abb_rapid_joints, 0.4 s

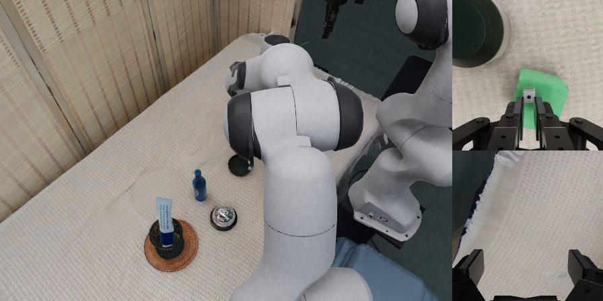R joints -115 -9 78 -124 10 122 64, 437 -551 266, 1 1 -100, -48 88 0, 72. L joints -38 32 -11 -106 9 137 85, 425 -229 79, 0 1 -100, 7 100 1, 9. Camera 24 422 986, 38 -42 -83, -74 -67 1
T_ROB_R: MoveAbsJ [-114.5,-8.6,78.0,-123.8,10.4,121.6,64.0], vmax, fine, tool0;
T_ROB_R: g_MoveTo 72.0;
T_ROB_L: MoveAbsJ [-37.7,32.2,-11.4,-106.1,8.8,137.1,84.8], vmax, fine, tool0;
T_ROB_L: g_MoveTo 9.4;

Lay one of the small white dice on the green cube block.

T_ROB_R: g_MoveTo 72.2;
T_ROB_L: MoveAbsJ [-37.6,32.4,-11.5,-106.1,8.8,137.5,85.0], vmax, fine, tool0;
T_ROB_L: g_MoveTo 0.5;
